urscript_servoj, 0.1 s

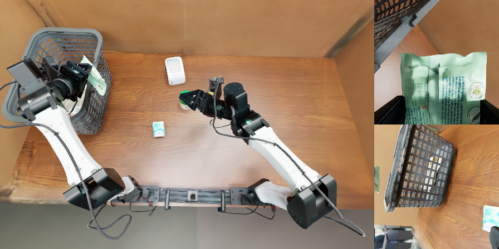R joints 30 76 58 -8 -31 53, 310 30 293, 42 84 -36, 20 -47 -86, 98. L joints 37 84 94 -55 41 -34, 360 377 373, 82 -21 -53, 36 -52 78, 62. Camera -41 38 943, 37 0 -93, 2 -100 1
servoj([0.5188, 1.3223, 1.0148, -0.1445, -0.5471, 0.9307]) # right
rq_move(0) # right
servoj([0.6453, 1.4575, 1.6477, -0.9659, 0.7238, -0.5911]) # left
rq_move(95) # left

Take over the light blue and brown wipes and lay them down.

servoj([0.5530, 1.4764, 1.1932, -0.1381, -0.7177, 1.1105]) # right
servoj([0.5840, 1.2633, 1.4368, -0.8089, 0.8339, -0.8688]) # left
rq_move(110) # left
